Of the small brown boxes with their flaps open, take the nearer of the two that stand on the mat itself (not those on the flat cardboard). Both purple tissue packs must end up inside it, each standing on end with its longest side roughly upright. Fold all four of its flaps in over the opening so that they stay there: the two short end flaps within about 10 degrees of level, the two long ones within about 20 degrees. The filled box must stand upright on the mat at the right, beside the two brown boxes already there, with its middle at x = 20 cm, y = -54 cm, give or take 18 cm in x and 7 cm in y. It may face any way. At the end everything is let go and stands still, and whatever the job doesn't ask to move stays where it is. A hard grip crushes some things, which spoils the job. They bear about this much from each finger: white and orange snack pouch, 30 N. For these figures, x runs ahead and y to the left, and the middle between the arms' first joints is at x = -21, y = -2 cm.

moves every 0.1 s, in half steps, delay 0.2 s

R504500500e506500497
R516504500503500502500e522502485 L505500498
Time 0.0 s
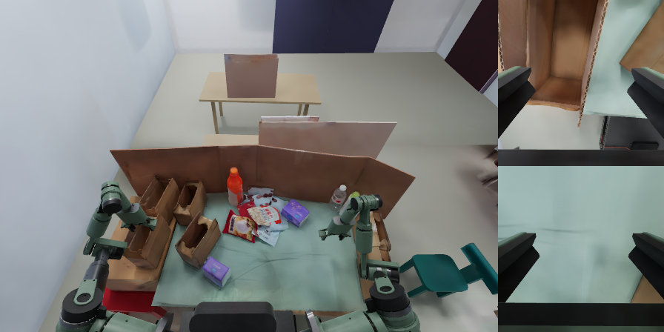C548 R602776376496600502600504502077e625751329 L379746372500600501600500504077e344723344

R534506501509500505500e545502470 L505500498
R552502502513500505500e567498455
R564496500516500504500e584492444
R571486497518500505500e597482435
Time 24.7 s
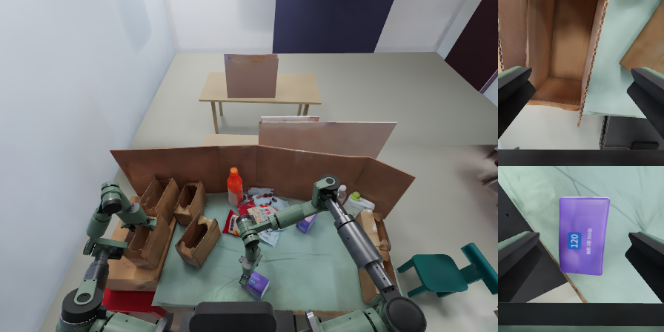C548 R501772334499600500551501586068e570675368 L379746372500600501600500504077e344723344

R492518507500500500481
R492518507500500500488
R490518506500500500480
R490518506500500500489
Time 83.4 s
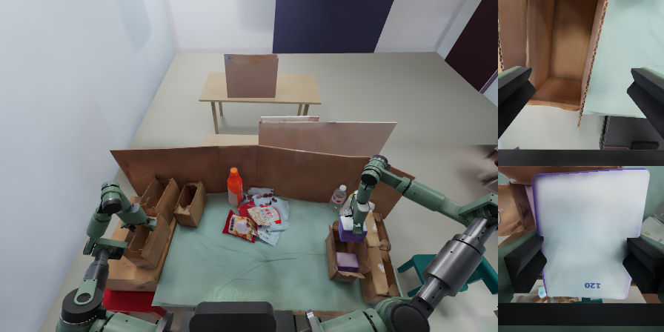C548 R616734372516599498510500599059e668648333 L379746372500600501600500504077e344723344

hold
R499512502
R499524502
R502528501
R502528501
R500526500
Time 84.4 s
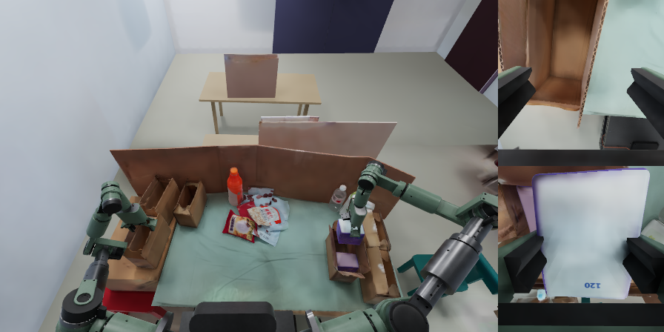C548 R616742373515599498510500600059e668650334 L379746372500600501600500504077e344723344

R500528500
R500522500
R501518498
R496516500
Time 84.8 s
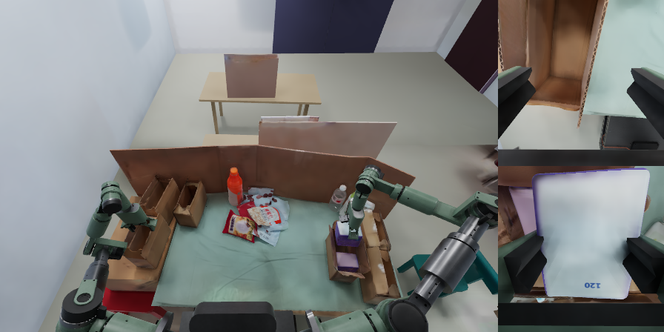C548 R616749373515599498510500600059e668652335 L379746372500600501600500504077e344723344

R490514501
R490512501
R493510501
R500512500500502504490
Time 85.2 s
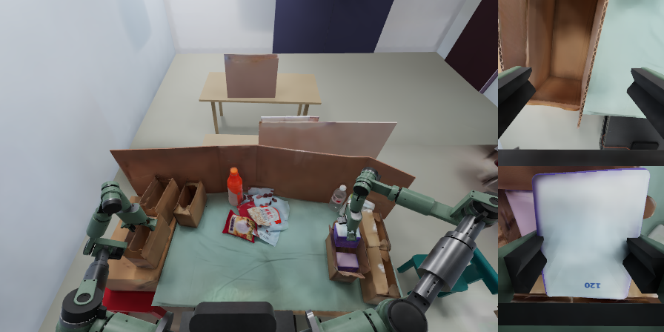C548 R615751373515599498510500600059e668653336 L379746372500600501600500504077e344723344

R508516498501502510490
R513520498500500512490
R514524499500500512490
R513526498503502511490
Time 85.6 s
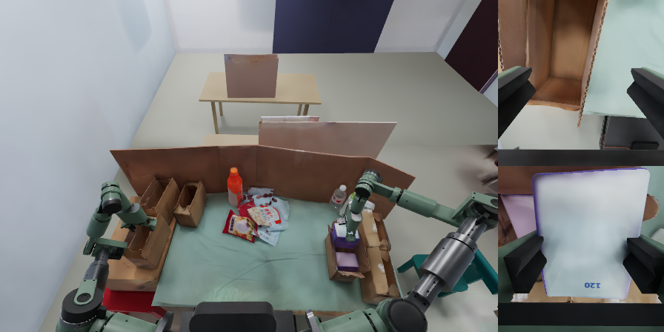C548 R615754373511599499510500599059e670654334 L379746372500600501600500504077e344723344

R514524496503502511490
R515524497500500512490
R510514499499500506490
R504516498
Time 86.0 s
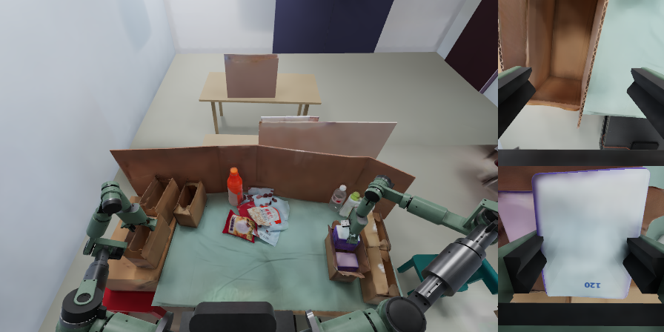C548 R618760373501600500510500600059e675656327 L379746372500600501600500504077e344723344

R500524500
R500528500
R499528497
R499528497
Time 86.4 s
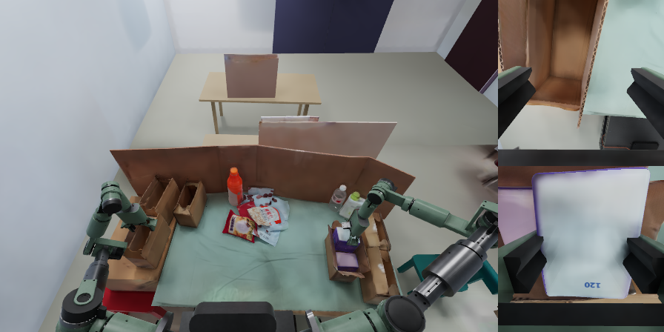C548 R618764373500600500510501599059e676657326 L379746372500600501600500504077e344723344

R500528500
R500528500
R501522498
R501522498
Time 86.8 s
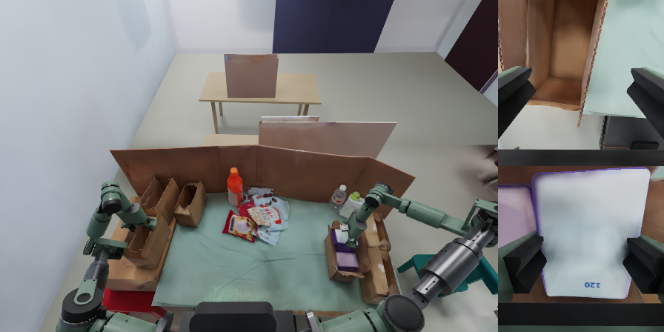C548 R618771373500600499510501599059e675658328 L379746372500600501600500504077e344723344

R500528500
R500530500
R500528500
R500528500
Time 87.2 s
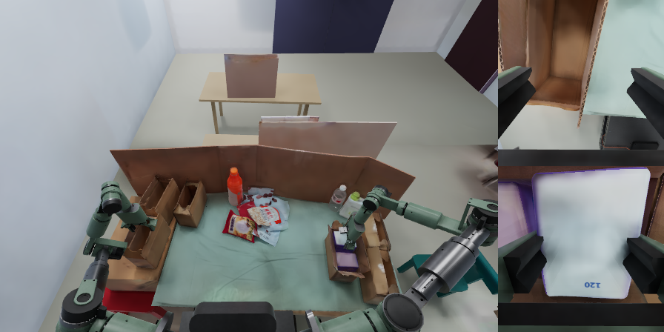C548 R618775373500600499510501599059e675660329 L379746372500600501600500504077e344723344

R501528498
R501518498
R498510499
R500510500
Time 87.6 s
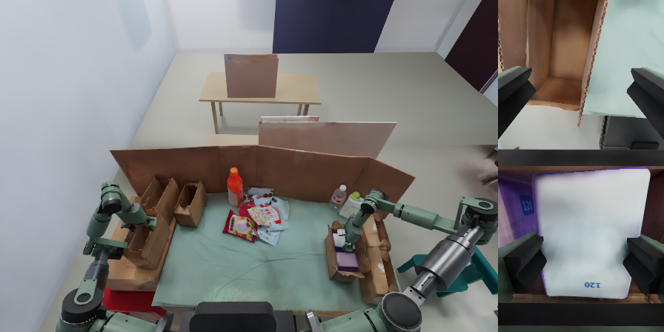C548 R618781372500600499510501599059e674662331 L379746372500600501600500504077e344723344

R500512500
R500512500
R498508499500500500514
R500502500500500500512
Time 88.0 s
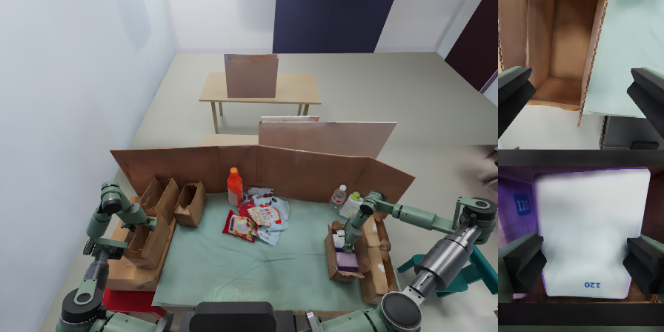C548 R618783373500600499510501599059e673663331 L379746372500600501600500504077e344723344

R500500500500500500511
R500500500500500500505
R500500500
hold
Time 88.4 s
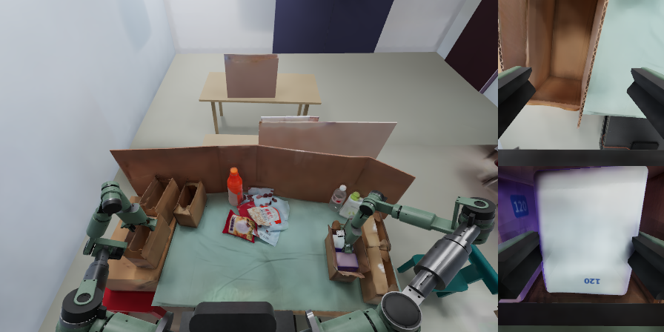C548 R618784373500600499510501599068e673663332 L379746372500600501600500504077e344723344

hold
R500488500
R500476500
R500472500
R500472500
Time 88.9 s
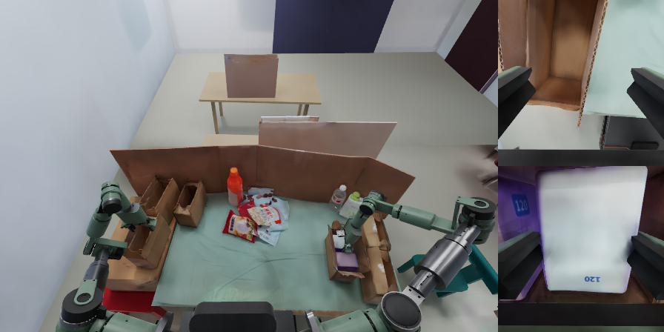C548 R618782372500600499511501599068e673662331 L379746372500600501600500504077e344723344

R500472500
R500472500
R499472502
R499472502
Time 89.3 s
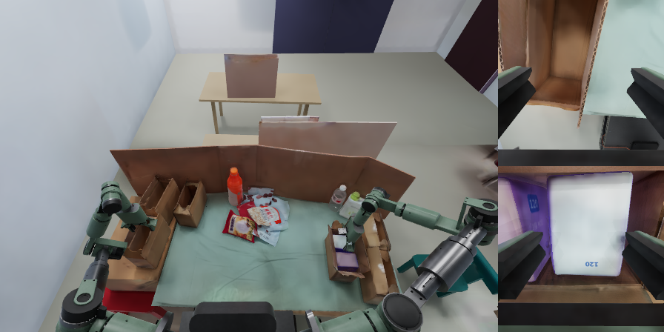C548 R619776372500600499511501599068e674660329 L379746372500600501600500504077e344723344

R500472500
R500472500
R500472500
R500472500
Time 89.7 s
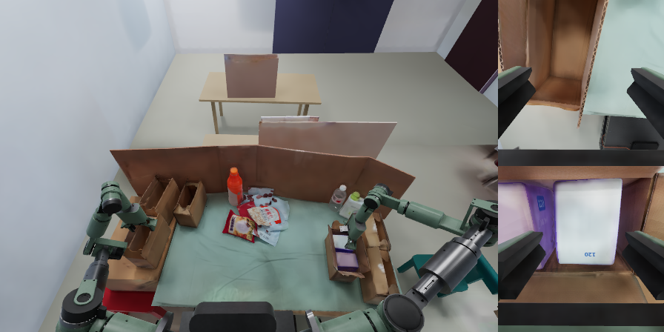C548 R619771372500600499511501599068e675658328 L379746372500600501600500504077e344723344

R500472500
R499472502
R499482502
R500494500
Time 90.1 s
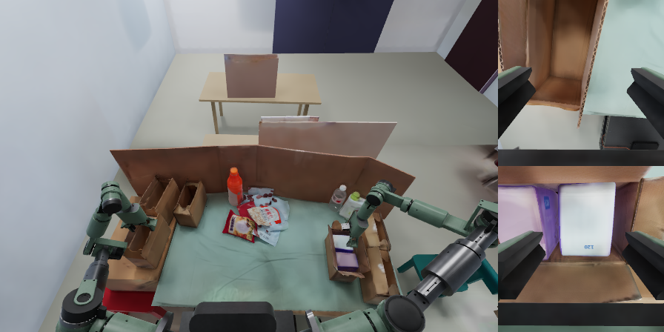C548 R619764372500600499511501599068e676657326 L379746372500600501600500504077e344723344

hold
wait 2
R506502510
R510502522
R511504525
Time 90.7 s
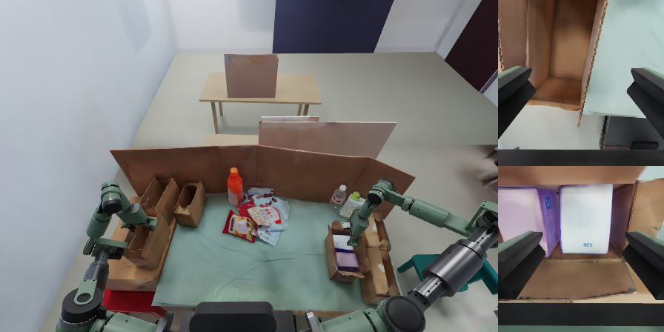C548 R619763373500600499511501599068e676656326 L379746372500600501600500504077e344723344

R511504525
R511502525
R511502525
R510502519500498500500
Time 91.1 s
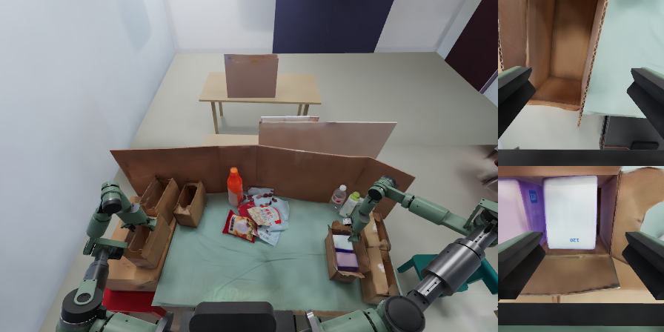C548 R622763379500600500511500599068e675657327 L379746372500600501600500504077e344723344

R509504517
R510504522
R511502525
R511502525
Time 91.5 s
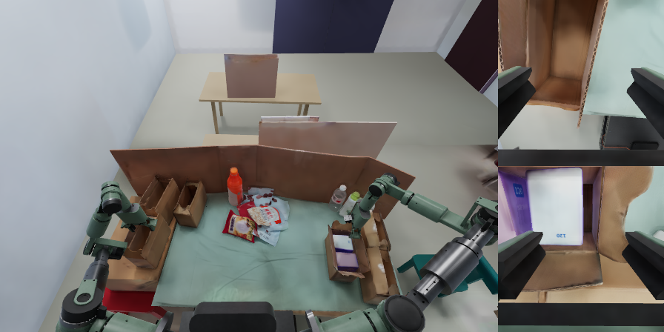C548 R624764384500600500510500600068e674658329 L379746372500600501600500504077e344723344

R511504525
R512504523
R508502518
R502512504
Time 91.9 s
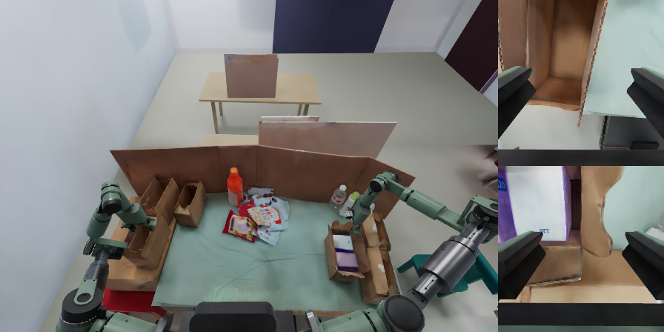C548 R626765388500600500510500600068e673658331 L379746372500600501600500504077e344723344

R498524495
R500528491
R500522491
R499510486
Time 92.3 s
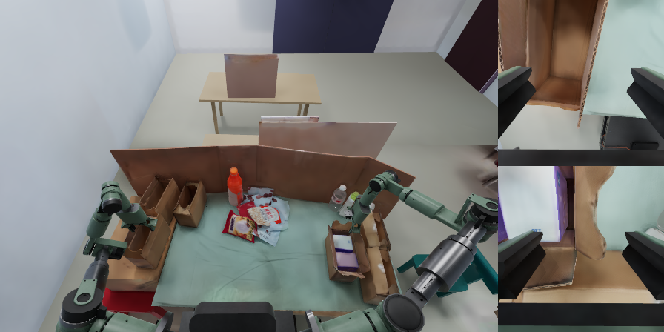C548 R627768389500600500509500600068e673659331 L379746372500600501600500504077e344723344

R498502478
R498494476
R498490476
R499492481
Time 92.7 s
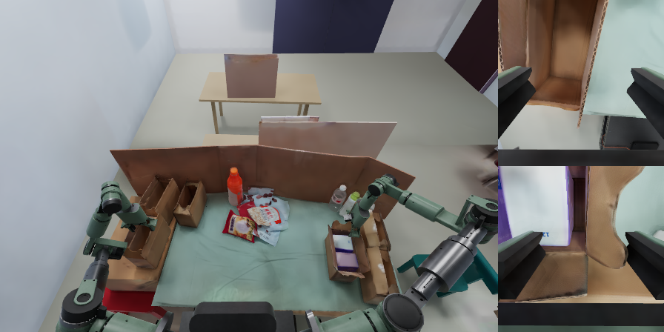C548 R626770386500600499509501600068e674660330 L379746372500600501600500504077e344723344

R498496478
R499500474
R499504474
R498504478
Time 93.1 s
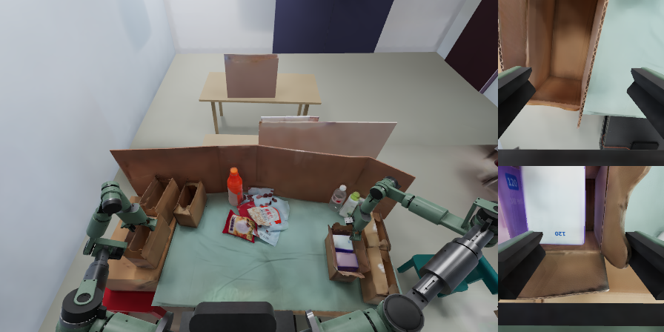C548 R625768380500600499509501600068e676658327 L379746372500600501600500504077e344723344

R498508478
R499514477
R498514478
R498514478
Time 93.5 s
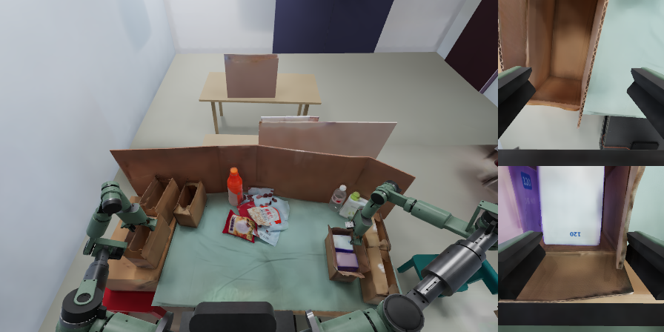C548 R625770376500600500509500600068e677658325 L379746372500600501600500504077e344723344

R499518481
R498520483
R498520483
R500520488
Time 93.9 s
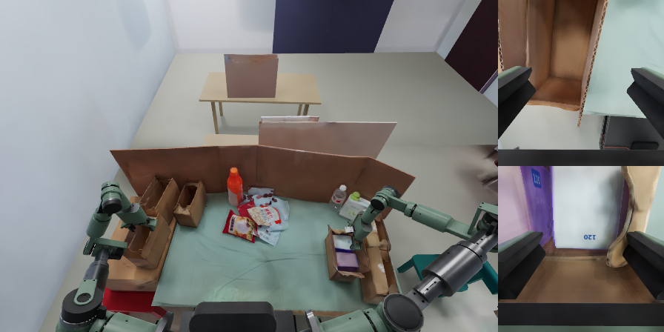C548 R625773372500600500509500600068e678658324 L379746372500600501600500504077e344723344

R501520494
R500520496
R500518496
R498498495
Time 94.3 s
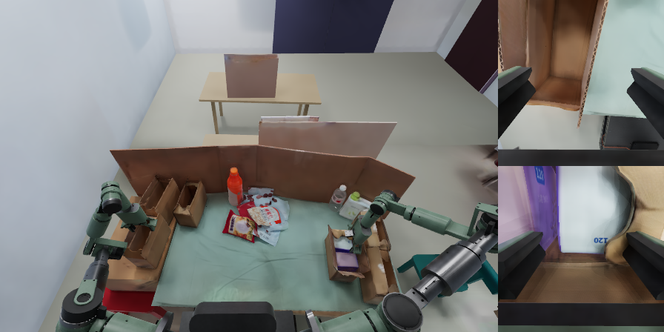C548 R625778369500600500510500600068e678659323 L379746372500600501600500504077e344723344

R499480493
R498474492
R500474491
R500474491
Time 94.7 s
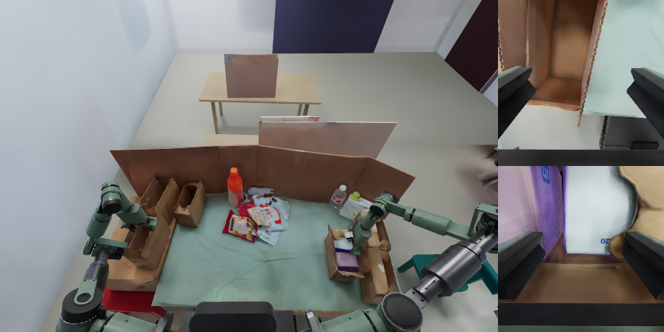C548 R625777368500600499509501600068e678659323 L379746372500600501600500504077e344723344

R499480493
R499490497
hold
hold
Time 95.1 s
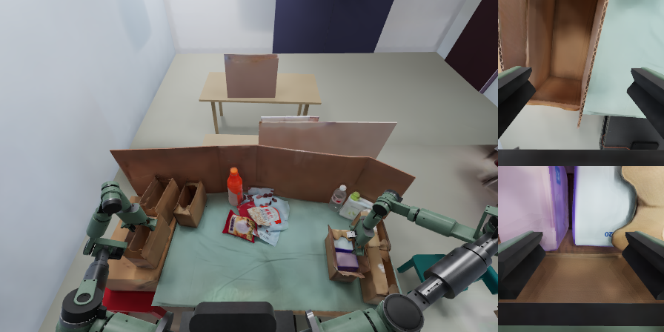C548 R625772366500600499509501600068e679657320 L379746372500600501600500504077e344723344

hold
R492494457492500502500e507500488
R481476360472500505500e520498461
R480456296459500504500e525494443
R491456334467498502500e519494451
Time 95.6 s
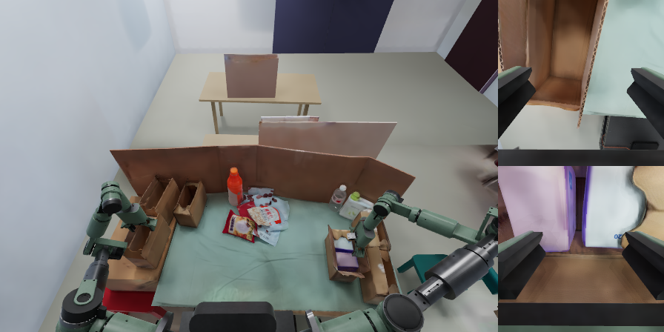C548 R623770358499600494509506599068e680657318 L379746372500600501600500504077e344723344

R499480428487498499500e509496475
R501498487
hold
hold
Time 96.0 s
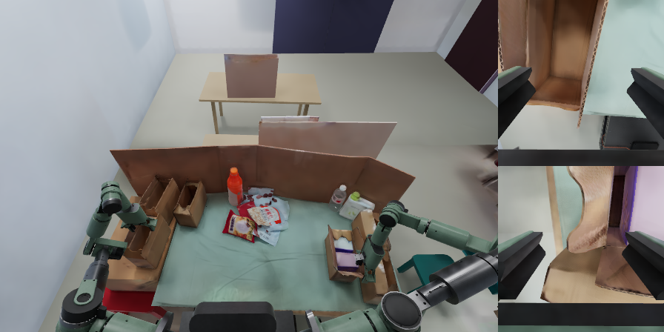C548 R622764331498597475508525597068e684656311 L379746372500600501600500504077e344723344

hold
R501512503
R502522505
R499526506
R500528504
R502528505
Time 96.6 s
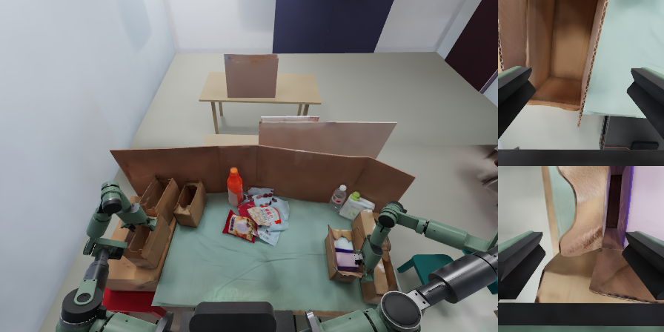C548 R622767332498597476509524597068e683657312 L379746372500600501600500504077e344723344

R501514514
R502502522
R502494524
R502490524
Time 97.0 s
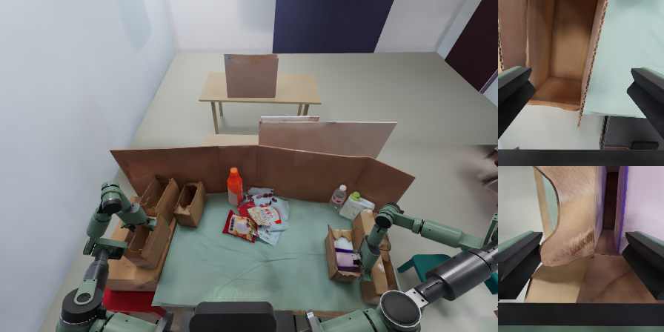C548 R622771335498597476509524597068e682658315 L379746372500600501600500504077e344723344

R501490523
R501494526506500501500
R502496529512500500500
R502496529514500499500
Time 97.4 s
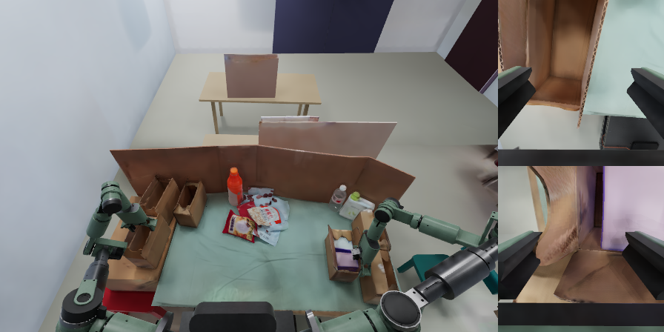C548 R622769340498597477509524597068e682658316 L379746372500600501600500504077e344723344

R502498524513500498500
R503504523513500498500
R501510526514500499500
R503512527514500499500
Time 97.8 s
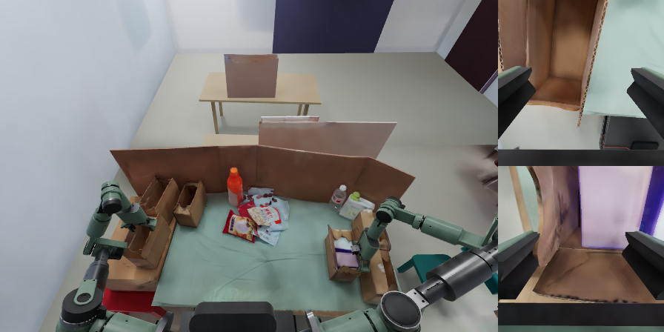C548 R623769345499599485509515599068e682658315 L379746372500600501600500504077e344723344

R503510520510500499500e498488499
R502514517507500499500e496490502
R502516517509500500500
R502516517509500500500
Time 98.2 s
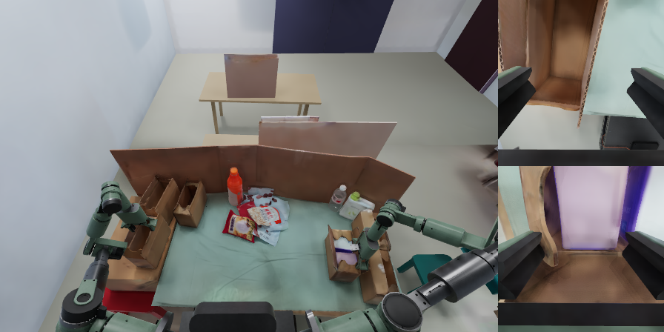C548 R623772350500600495509505599068e682656314 L379746372500600501600500504077e344723344

R502510508
R501510503
R500516504
R501516503
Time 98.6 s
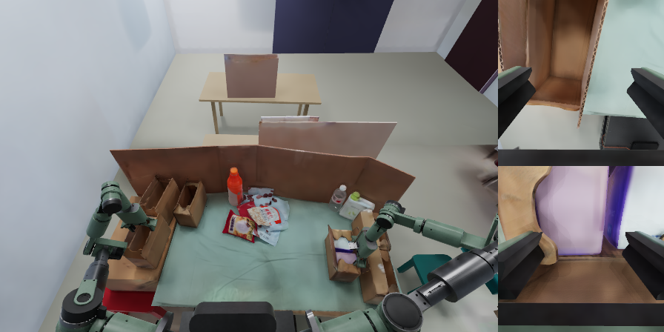C548 R623774353499600500509500600068e682656314 L379746372500600501600500504077e344723344

R501510503
R501492503
R501478503
R498474503
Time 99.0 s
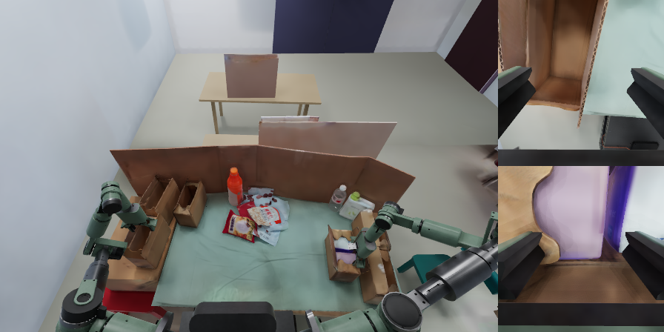C548 R624776354499600499509501600068e682657315 L379746372500600501600500504077e344723344

R500472504
R501474503
R500486500
hold
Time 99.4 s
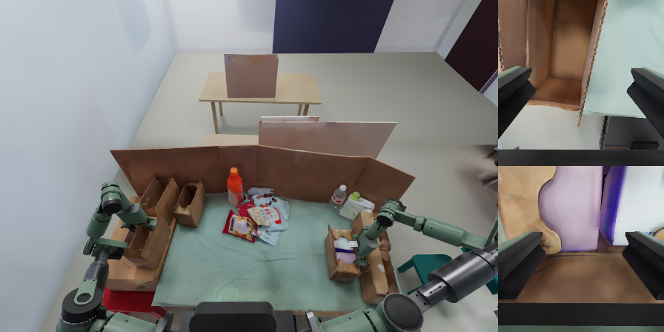C548 R624770354499600499509501600068e682656314 L379746372500600501600500504077e344723344

hold
hold
R481496510e492504523
R431484532e467510571
R378470548e437514619
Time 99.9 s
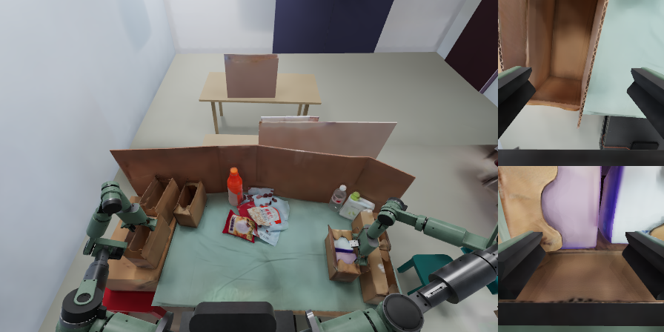C548 R623770355500600499509501600068e680656318 L379746372500600501600500504077e344723344

R353460545e413512632
R360460531e411506617
R406472516e433502577
R460490505e470500533
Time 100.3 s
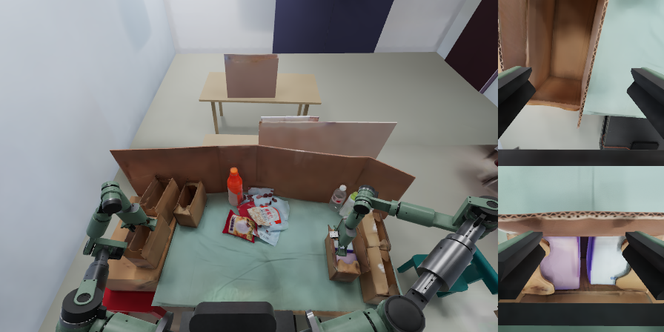C548 R599763363499600499510501600068e670658334 L379746372500600501600500504077e344723344

R493498501
hold
hold
hold
